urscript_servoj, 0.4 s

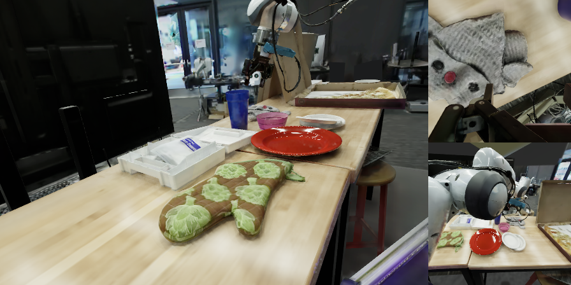R joints -16 36 4 -71 14 115 -18, 760 -124 147, 18 23 -96, -1 97 23, 80. Camera -62 564 284, 82 -47 -33, -52 -85 -9
servoj([-0.2833, 0.6357, 0.0633, -1.2387, 0.2522, 2.0098, -0.3212])
rq_move(24)

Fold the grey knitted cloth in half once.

servoj([-0.2568, 0.7201, 0.0681, -1.2516, 0.2461, 2.1316, -0.3161])
rq_move(23)
